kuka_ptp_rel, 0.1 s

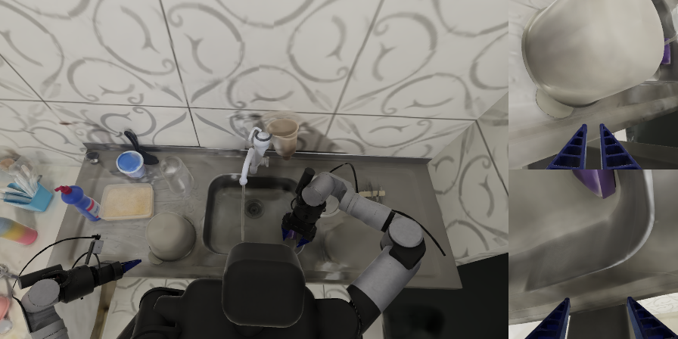R joints -87 -68 77 -103 -118 81 -15, 273 -150 80, -31 19 -93, -40 -92 -6, 53. L joints 39 42 59 -112 117 92 108, 173 390 116, 52 -60 -61, -12 -75 65, 14. Camera 0 1 1128, 48 0 -88, 4 -100 2

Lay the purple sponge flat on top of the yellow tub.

R: PTP_REL {A1 -0.86, A2 -0.13, A3 0.74, A4 -3.21, A5 3.64, A6 -1.48, A7 2.50}
R: GRIP(53.6)
L: PTP_REL {A1 -0.11, A2 -0.08, A3 0.00, A4 0.03, A5 0.12, A6 -0.04, A7 -0.03}
L: GRIP(14.6)
